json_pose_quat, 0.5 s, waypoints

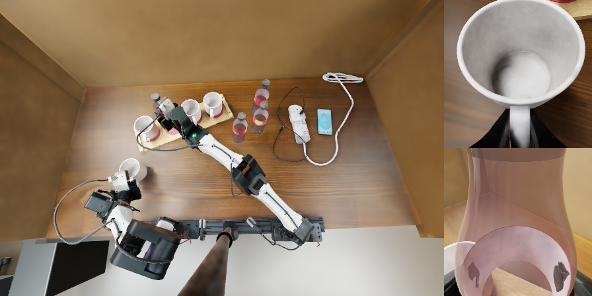R 495 323 167, 64 74 -21, 75 -66 -2, 59. L 190 447 71, 70 16 -70, 24 -97 1, 13. Camera 56 25 879, 34 4 -94, 1 -100 -4
{"right": {"position": [0.495, 0.323, 0.167], "rotation": [0.268, -0.711, -0.313, -0.570], "gripper": 0.059}, "left": {"position": [0.190, 0.447, 0.071], "rotation": [0.040, -0.915, -0.113, -0.386], "gripper": 0.013}}

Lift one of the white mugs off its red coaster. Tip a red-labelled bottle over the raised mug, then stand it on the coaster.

{"right": {"position": [0.494, 0.323, 0.152], "rotation": [0.256, -0.715, -0.326, -0.563], "gripper": 0.018}, "left": {"position": [0.190, 0.446, 0.070], "rotation": [0.040, -0.914, -0.115, -0.386], "gripper": 0.000}}
